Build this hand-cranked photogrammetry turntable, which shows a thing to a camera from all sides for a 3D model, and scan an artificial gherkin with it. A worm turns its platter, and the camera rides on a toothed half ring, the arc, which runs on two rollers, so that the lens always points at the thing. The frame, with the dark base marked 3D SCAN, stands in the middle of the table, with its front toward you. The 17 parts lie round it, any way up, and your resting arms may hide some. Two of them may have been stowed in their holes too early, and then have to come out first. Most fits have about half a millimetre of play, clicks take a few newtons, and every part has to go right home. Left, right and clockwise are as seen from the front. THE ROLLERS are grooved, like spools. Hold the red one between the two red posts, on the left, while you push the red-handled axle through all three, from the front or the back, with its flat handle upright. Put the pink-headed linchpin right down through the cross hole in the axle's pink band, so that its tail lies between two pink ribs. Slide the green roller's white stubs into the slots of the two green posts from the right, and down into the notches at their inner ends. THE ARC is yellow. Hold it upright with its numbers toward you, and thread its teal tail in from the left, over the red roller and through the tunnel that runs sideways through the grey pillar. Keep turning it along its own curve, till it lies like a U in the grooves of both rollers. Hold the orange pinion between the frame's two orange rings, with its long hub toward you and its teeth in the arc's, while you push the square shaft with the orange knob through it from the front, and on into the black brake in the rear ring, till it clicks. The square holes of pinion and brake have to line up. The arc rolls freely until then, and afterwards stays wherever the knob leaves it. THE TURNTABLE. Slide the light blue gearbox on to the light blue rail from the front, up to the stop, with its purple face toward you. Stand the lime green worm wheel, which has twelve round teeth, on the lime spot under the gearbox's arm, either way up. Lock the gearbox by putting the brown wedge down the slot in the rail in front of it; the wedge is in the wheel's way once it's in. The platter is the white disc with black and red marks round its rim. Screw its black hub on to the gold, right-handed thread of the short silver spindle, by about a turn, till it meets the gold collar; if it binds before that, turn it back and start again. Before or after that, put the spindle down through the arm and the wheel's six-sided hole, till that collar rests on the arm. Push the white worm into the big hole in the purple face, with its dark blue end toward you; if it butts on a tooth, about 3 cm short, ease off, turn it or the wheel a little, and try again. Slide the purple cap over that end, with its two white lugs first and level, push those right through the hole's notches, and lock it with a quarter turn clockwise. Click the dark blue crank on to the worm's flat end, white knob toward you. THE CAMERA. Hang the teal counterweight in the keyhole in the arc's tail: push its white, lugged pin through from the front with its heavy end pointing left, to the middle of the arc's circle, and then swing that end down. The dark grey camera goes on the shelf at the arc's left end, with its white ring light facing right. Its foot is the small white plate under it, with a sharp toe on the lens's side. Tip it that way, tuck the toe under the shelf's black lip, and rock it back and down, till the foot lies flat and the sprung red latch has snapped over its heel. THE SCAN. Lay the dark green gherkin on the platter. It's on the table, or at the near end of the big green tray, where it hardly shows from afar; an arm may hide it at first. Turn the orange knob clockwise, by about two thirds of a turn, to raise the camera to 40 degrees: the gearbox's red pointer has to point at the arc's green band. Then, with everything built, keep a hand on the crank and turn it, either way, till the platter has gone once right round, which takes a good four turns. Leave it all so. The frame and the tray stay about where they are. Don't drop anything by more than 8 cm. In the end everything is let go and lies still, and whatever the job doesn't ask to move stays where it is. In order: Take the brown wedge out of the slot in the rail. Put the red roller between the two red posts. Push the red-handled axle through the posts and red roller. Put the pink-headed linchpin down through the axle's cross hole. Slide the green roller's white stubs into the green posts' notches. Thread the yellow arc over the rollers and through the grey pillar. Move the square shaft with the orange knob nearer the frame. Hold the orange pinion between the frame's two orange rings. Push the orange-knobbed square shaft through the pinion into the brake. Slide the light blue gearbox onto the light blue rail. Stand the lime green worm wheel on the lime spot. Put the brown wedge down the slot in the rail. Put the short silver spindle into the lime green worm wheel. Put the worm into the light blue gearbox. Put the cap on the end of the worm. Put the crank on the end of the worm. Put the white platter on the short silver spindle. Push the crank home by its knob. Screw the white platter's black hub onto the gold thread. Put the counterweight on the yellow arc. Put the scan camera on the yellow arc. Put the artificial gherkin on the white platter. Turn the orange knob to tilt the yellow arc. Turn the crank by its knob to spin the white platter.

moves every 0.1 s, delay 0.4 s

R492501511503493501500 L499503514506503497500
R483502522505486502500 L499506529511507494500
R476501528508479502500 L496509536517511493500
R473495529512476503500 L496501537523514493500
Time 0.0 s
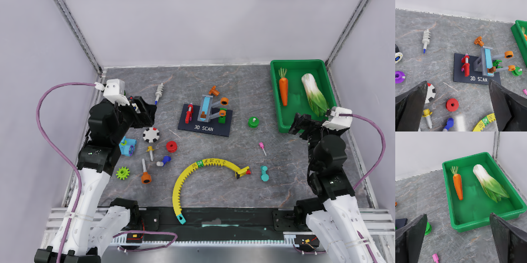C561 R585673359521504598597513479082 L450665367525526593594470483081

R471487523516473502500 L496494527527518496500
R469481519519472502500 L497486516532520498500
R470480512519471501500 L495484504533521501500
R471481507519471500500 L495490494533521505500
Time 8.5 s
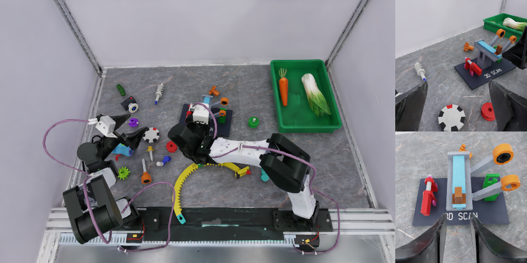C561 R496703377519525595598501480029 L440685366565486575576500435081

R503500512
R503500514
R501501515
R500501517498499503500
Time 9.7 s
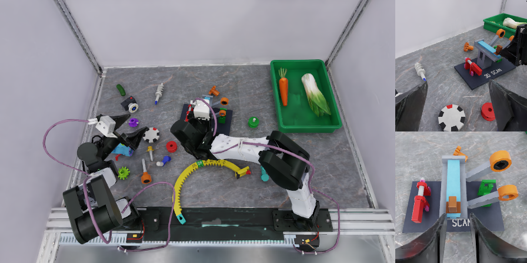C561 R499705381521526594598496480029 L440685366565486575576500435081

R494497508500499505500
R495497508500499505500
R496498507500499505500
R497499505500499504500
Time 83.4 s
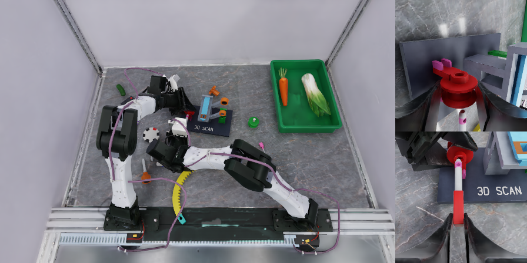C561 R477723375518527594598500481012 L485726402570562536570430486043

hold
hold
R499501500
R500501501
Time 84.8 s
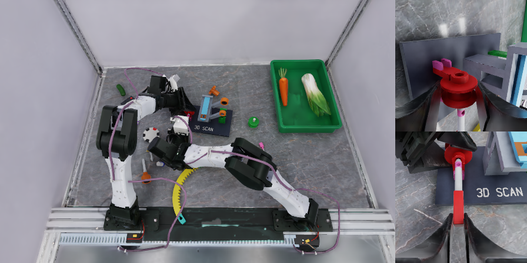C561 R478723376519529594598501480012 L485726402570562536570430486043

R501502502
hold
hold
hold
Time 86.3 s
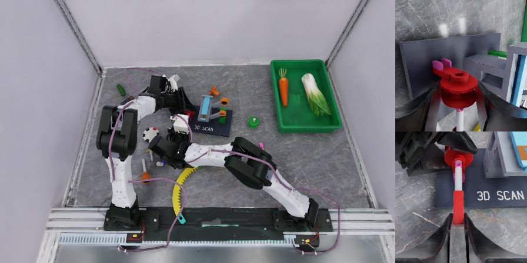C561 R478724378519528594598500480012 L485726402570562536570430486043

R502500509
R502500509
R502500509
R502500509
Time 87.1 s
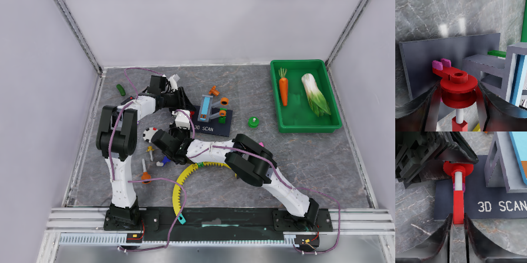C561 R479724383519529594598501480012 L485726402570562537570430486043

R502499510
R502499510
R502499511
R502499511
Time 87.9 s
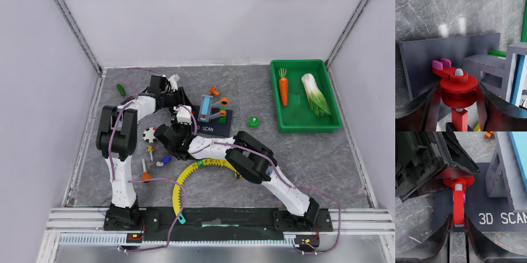C561 R480724388518528594598501481012 L485726402570562537570430486043

R500500503
R500500503
R500499503
R500499503
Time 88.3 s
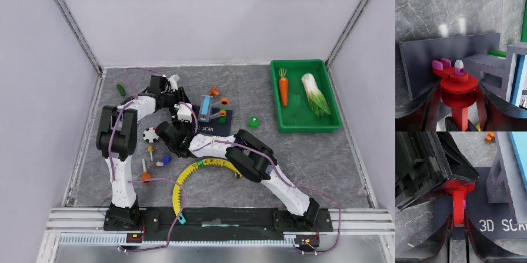C561 R481724390518529594598501481012 L485726402570562537570430486043

R501499503
R500499503
R500499503 L500500500500500500514
R500499503 L500500500500500500512
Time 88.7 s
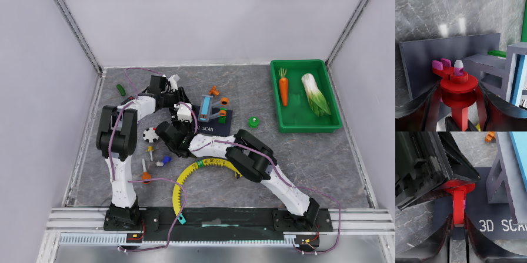C561 R481724390518529594598500481012 L485726402570562537570430486043

R500499503 L500500500500500500510
R500500503
R500500503
R500499503
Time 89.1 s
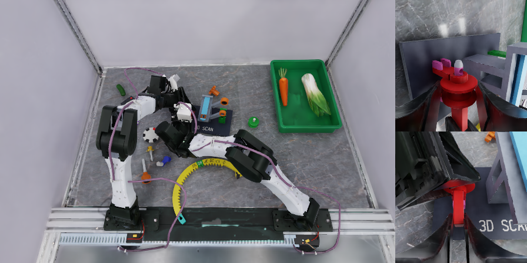C561 R481724390518529594598500481012 L485726402570562537570430486054

R500499503
R500499503
R500499503
R500500503
R501499503
R500499503
R500499503
R500500503
R500500501
R500501500500500500500
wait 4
R500501500500500500520
R500501500500500500520
R500500500500500500516
hold
R498498498
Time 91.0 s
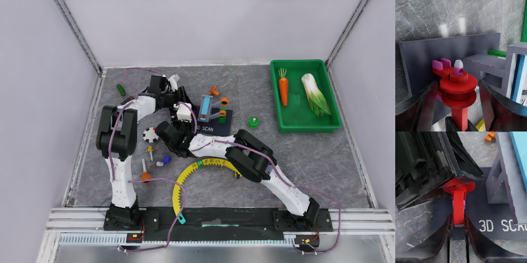C561 R481724390518529594598500481015 L485726402570562537570430486055

R498498498
R498498498
R498498498
R498498499
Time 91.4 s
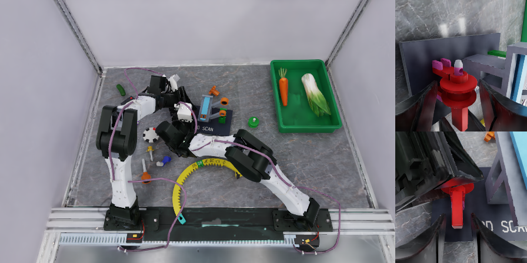C561 R481725390519529594598499481031 L485726402570562536570430486055

R498498499
R499498499
R499498499
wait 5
R497496490 L492495498
R494493480 L484489496501499500500
R494488472500499500509 L479483493
R492483465500499501509 L474479492503499500500
R498470463496497503506 L470478497508498499500
R506459464492497503500 L470481500513498497500
R512456468490496503500 L473484503515498497500
R522460473484495501500 L472479508521498496500
R529470475479494497500 L469472511526498496500
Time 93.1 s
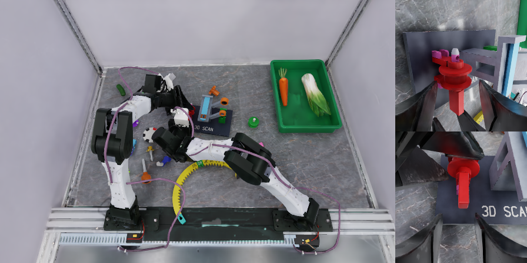C561 R477725382515531594599498485040 L480719400570560539569429486055

R538480478475493493500 L466466508531498496500
R543483481473493492500 L464462507533498497500
R551484488472494492500 L465462503534499498500
R554484491472494492500 L467462501535499500500
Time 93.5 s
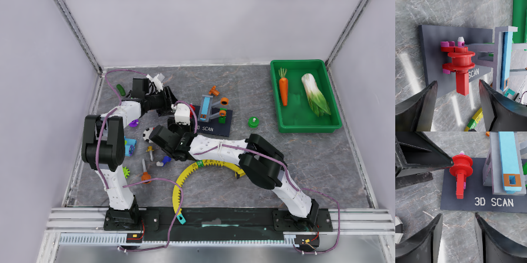C561 R480710375510541591599500489040 L471716398570553547567428482055

R541488491479495493500 L476472502528500501500
R540491489479494493500 L478473499527500502500
R541493487479493493500 L478473496527500503500
R538494489481493495500 L479479494523499503500
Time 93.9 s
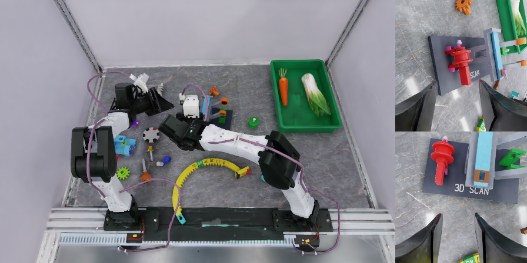C561 R492705372509561579600492495040 L461707396570536562564431467055

R544491491481494496500 L477476493524498504500
R546491491481493497500 L479475491525498505500
R542494488482493497500 L480480490523498506500
R546499487481492497500 L480480488523498507500
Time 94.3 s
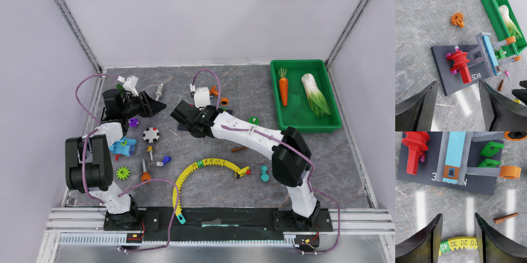C561 R503703371510574566599486501040 L454701393570523568564438455055

R548505484480491498500 L481480487523498507500
R550509483479491498500 L481482485523497507500
R551512482481491499500 L482483483522497508500
R548514481482491501500 L484484483522497509500
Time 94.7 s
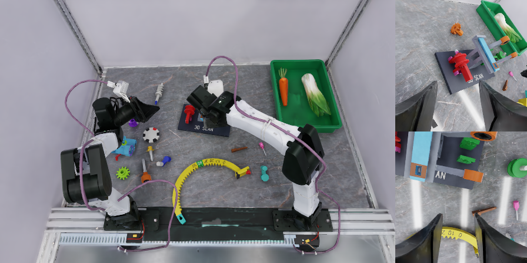C561 R514700372508582556599486506040 L450695389568512572566448446055

R547516478483490502500 L485484482522497510500
R532511483488492503500 L488488489518497508500
R529514483490492504500 L489490488517497508500
R528519482492492504500 L489491486517496508500
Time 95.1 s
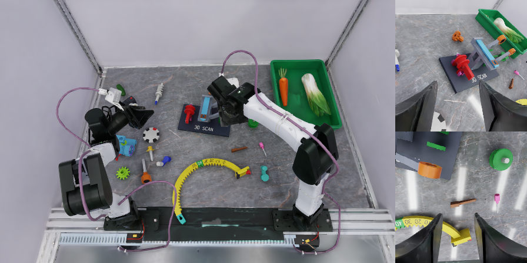C561 R529702371506591542598487513040 L445692382567502575569461439055

R534525479491493505500 L487492480518495509500
R526518486494495504500 L489491487515496508500
R521518487497495505500 L491491487516496509500
R518522486499494506500 L492493485515496509500
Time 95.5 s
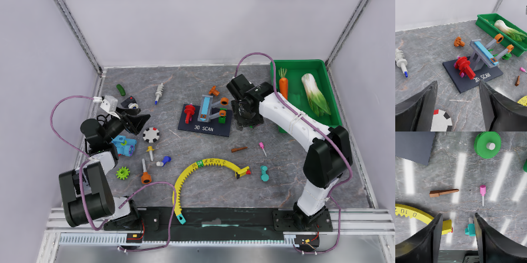C561 R540706366503595532598491520040 L443689376566495575571473435055

R524528481498495506500 L491497481515495509500
R520521486499497505500 L491495486513495508500
R514518490500497505500 L492495495510496506500
R508516491501496504500 L493497501506496504500
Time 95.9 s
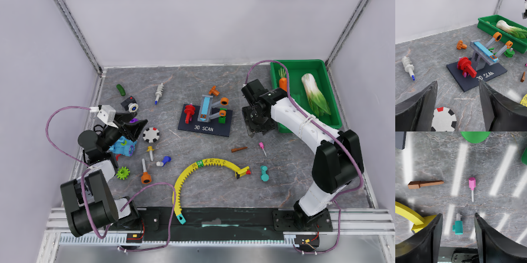C561 R549712362500596526597494523040 L442687370566490574573487433055

R509518488500497504500 L493500504504496502500
R509516488500498503500 L493502505502496501500
R507513490500498503500 L492503505502495501500
R506511492500498503500 L492504506501495500500
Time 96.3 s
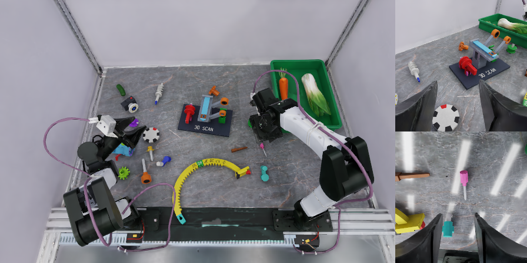C561 R555718358497597525597497524040 L442685365567486573574498432055

R505511492500499503500 L492504505500496500500
R506511492 L493503505500496499500
R505511491 L495501504500497499500
R505510491 L497499503
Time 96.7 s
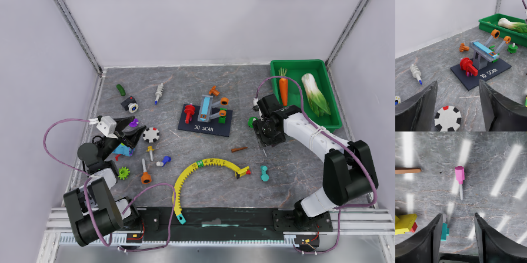C561 R558722356496597525597498526040 L442685365567486573574501433055

R504508492 L499499502
R503506493
R502505494
R501505494
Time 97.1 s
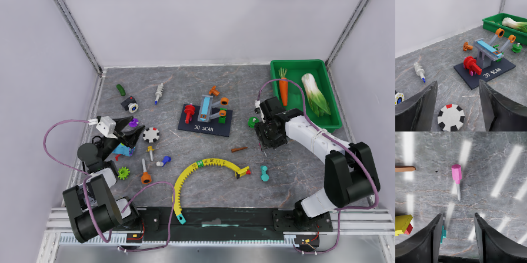C561 R559724355495597525597498525040 L440686366564485575576500435055

R501505493
R501504494
R500502497
hold
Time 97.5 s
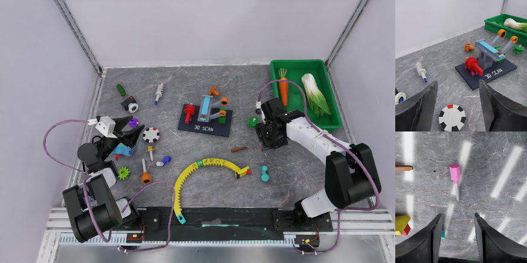C561 R560724354495596526597498526040 L440686366564485576576500436055

hold
hold
hold
R499504503493498498485
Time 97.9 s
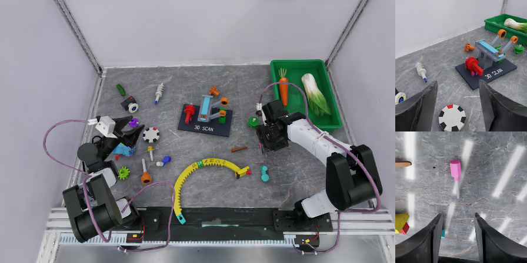C561 R560725353493597525597500526040 L440686366564485576576500436055

R498509506486497496485
R497512510480495494490
R497514510476495493500
R499514502481496495500
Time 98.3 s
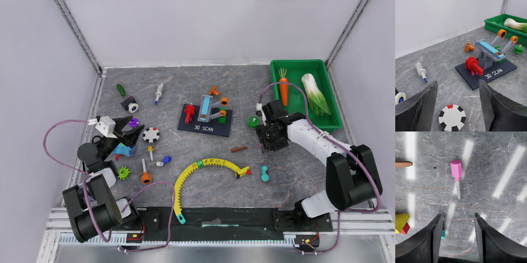C561 R560725353493597525596500526036 L440686366564485576576500436055

R501512496487497496500
R503510491491498497500
R502506493494499498500
R502509494495500498500
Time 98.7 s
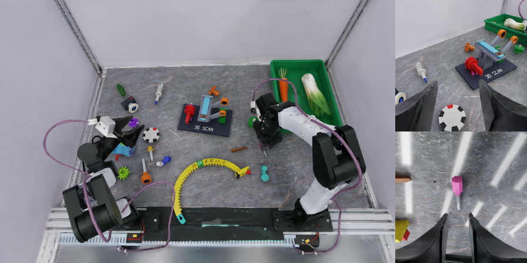C561 R558730359497600508595500530025 L440686366564485576576500436055

R501511495495500498500
R501514495495500498500
R501516495495500498500
R501514494495500499500
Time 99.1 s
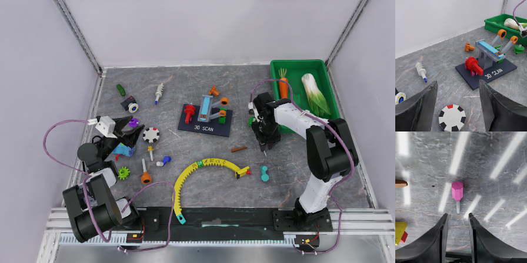C561 R558731358498600505595500531025 L440686366564485576576500436055

R501511495496500499500
R501508495496500499500
R501508495496500499500
R501508495496500499500
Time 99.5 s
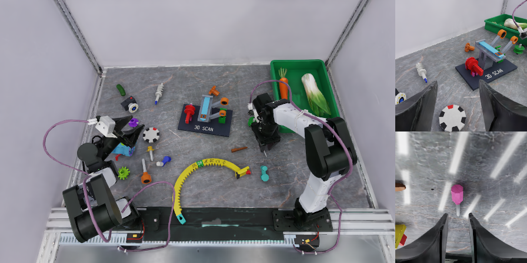C561 R558733358498600504595500531025 L440686366564485576576500436055

R502507494496500498500
R502507495496500498500
R501504496497500499500
R501501497
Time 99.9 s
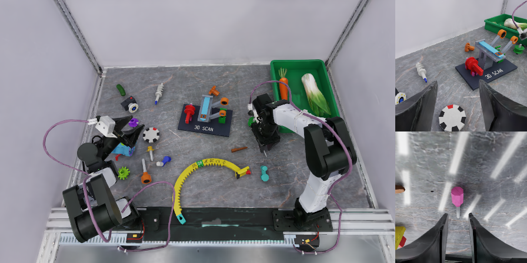C561 R558734358498600504595500531025 L440686366564485576576500436055

R500499498
R500499498
hold
R500499499500500500475
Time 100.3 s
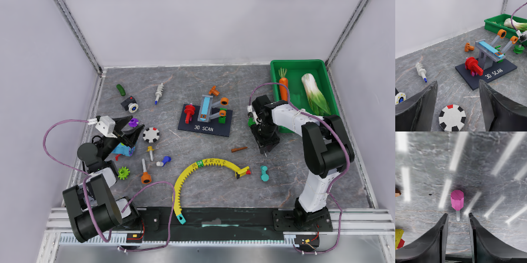C561 R558736357499600501595500531025 L440686366564485575576500435055

R500499500500500500475
R500499500500500500485
hold
hold
hold
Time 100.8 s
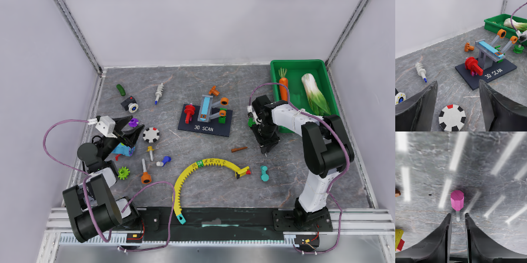C561 R558736357499600501595501531004 L440686366564485575576500435055

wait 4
R500489500 L513500508495505498474
R500479500 L525500515491511496474
R490473503503496505497 L537501521486516494482
R480468509508492510497 L539506523483516494500
R480473510509493510497 L525509515485509495500
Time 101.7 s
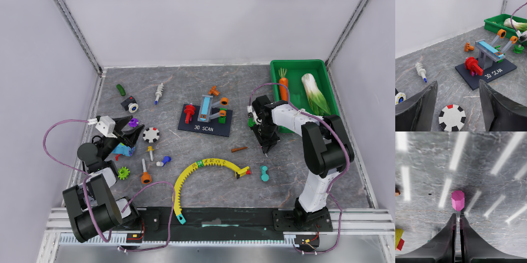C561 R559736356499600501595501531004 L440686367564485575576500435047

R476474510510491512497 L526509512485508496500
R471476510511488514497 L529509511485509497500
R473479510510489512497 L526506511487507498500
R471476511511488514497 L532507510486509498500
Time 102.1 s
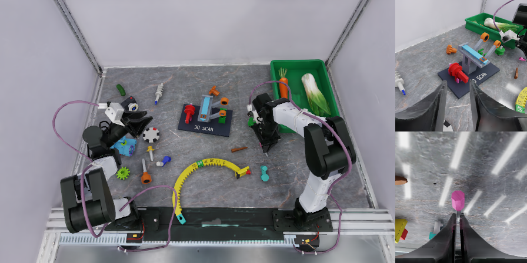C561 R557730356495600502594504534004 L453684373578490562561488422029

R469474513513487515497 L533509508485509499500
R471476514513488514497 L529508508488508499500
R468473514514487515497 L534509504487509500500
R467471514515487516497 L535509501486509501500
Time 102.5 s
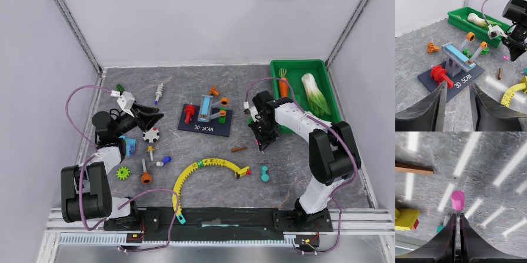C561 R552727356486599504590511541004 L462685375584496554552477418029

R469473513514488515497 L533506501488508501500
R468471512515487516497 L537507498488510502500
R468469511515486516497 L537509496487510502500
R470471510515487515497 L534509496488509502500
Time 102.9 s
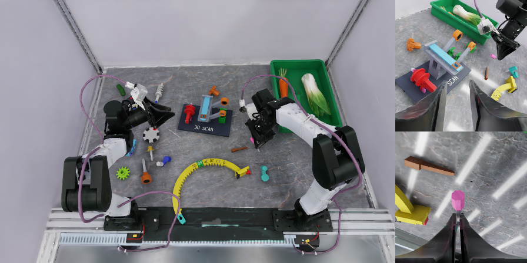C561 R547722357475596508584518550004 L473686377590501544542466416029

R469470509515486515497 L537508492488510503500
R469469508515486515497 L537509490487510504500
R470470507514486515497 L536507489488509504500
R470468506515486515497 L537508486488510505500
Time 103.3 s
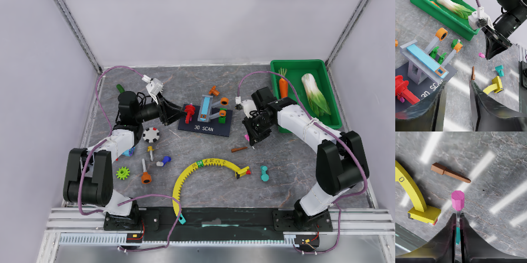C561 R541717358463592513577522560004 L485687376594507532532457416029

R470467505515486515497 L535510484488510505500
R471467505515486515497 L534509484489509505500
R475472505513489513497 L523508488492506504500
R478474505512490512497 L518507489493505504500
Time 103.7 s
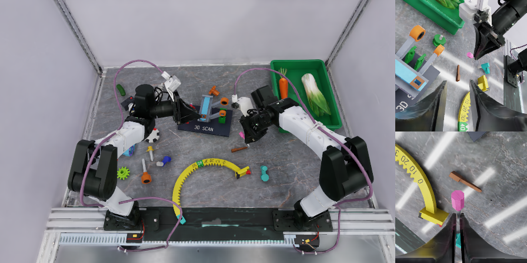C561 R536712358453587516568525569004 L497688372597513520524448418029

R480476504512491510497 L515505491494504504500
R480476503511491510497 L516504491495504503500
R481477503511492509497 L515504490496504503500
R482479503510493509497 L513505490497504502500
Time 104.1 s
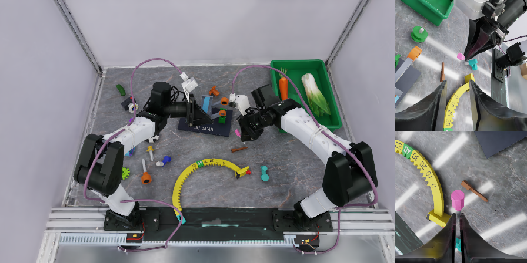C561 R531707358444581517560525576004 L507690367598518509518441421029

R483480504510493508497 L510503494497503502500
R484481504509494508497 L509502496498503502500
R485481504509494508497 L509502496498503502500
R485481504509494508497 L509502495499503502500
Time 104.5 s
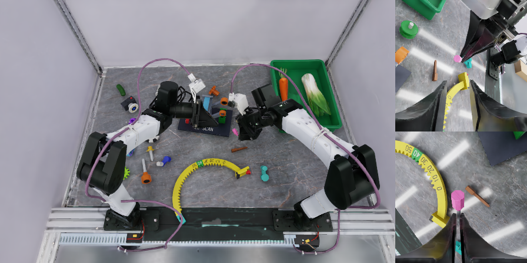C561 R529704357440578517555524580004 L511690364598521504516437424029

R485481504509494508497 L508503495
R486482504509495507497 L505503496
R487483504508495507497 L503502499
R488484504508496506497
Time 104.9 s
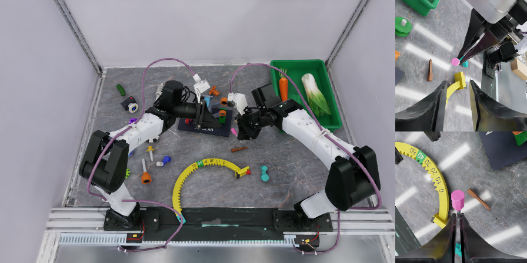C561 R528703357438577517553524582004 L513691363597523500515435425029

R488485504507496506497
R489485504507497506497
R490487504507497505497
R493491503505498504497
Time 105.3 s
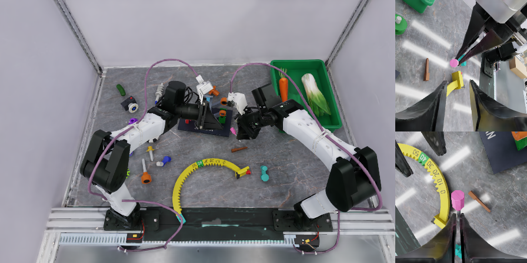C561 R527702357437576517551524583004 L514691362597524499515435426029

R496496502503499502497
hold
R500502500
R501503499
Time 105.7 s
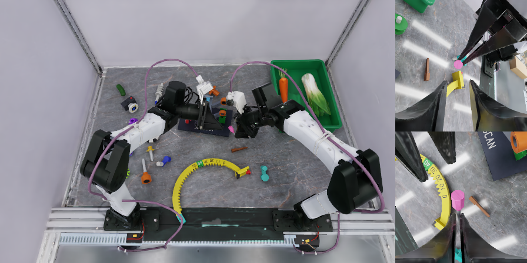C561 R525699358433571520548521585004 L515692362597524499515435426029

R501503499
R501503499
R501503499
R501503499
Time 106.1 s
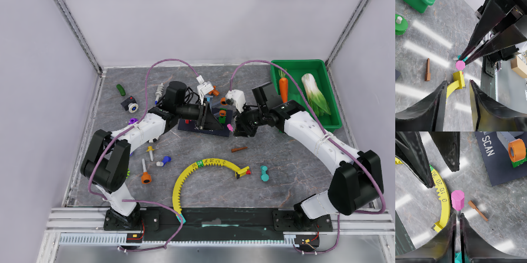C561 R524698358432570521547520586004 L515692362597524499515436425029

R501503499
R501503499
R501503499
R501503499
R501503499
R501503499
R501502499
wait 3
L502499498501500503500
L504499497503500506500
L507501496502500507500
L509506495500500506500
L508510496498499505500
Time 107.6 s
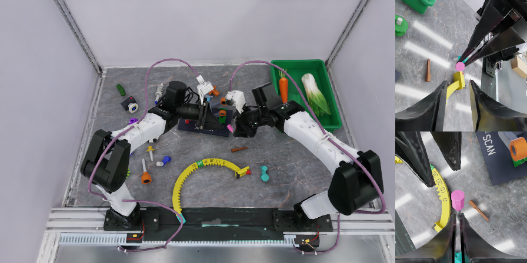C561 R524698358432571520547520586004 L515691362597524499515436424029

L507511498497499504500
L506510499497499503500
L506507499498499502500
L506506499
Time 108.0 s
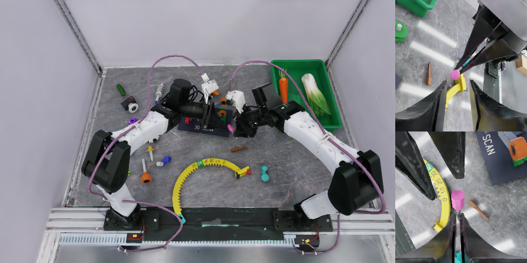C561 R524699358432571521547520586004 L519690362596527500516440422029

L508505499
L506503500
L504501501
hold
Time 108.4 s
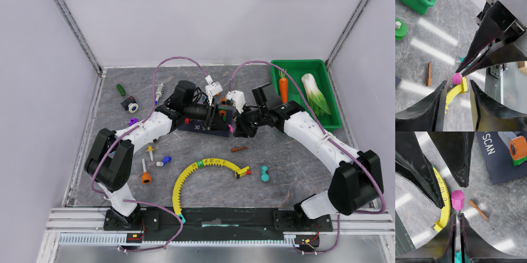C561 R524699358433571521547520586004 L521692361596529499518440422029

L500498501
hold
hold
L500500500498499500471
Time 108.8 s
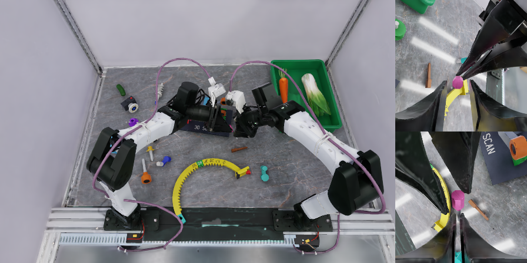C561 R524699358433571521547520586004 L522693361596530499518441422029

L500500500498499500471
L500500500499500500482
L500499499499500500489
L500499499499500500489
